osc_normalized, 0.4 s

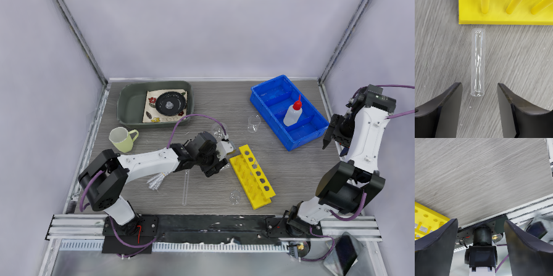R 229 -427 207, 14 -7 -99, -47 -89 0, 54. L 224 -16 68, 27 -59 -76, -91 -41 0, 40. Camera -171 -10 951, 51 3 -86, 1 -100 -2

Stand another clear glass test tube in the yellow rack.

[0.000, 0.000, 0.000, 0.000, 0.000, 0.000, -0.26, -0.002, 0.000, 0.000, 0.001, -0.001, 0.001, 0.08]
